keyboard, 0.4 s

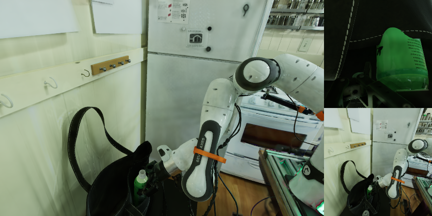R -58 623 467, -71 70 -2, 3 1 -100, 83. Camera 879, 3 45 89, 100 -7 0

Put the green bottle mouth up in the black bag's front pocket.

> x1
